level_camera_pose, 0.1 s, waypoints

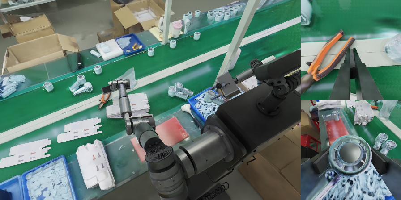R 380 917 724, -75 65 -12, -15 2 99, 58. L -292 1080 898, -25 81 53, 90 0 43, 0. Camera 1137, 0 80 60, 100 0 0
R595729431425565488485502599058 L427770474475581553590500543000

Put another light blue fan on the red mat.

R578735430425565487496515599017
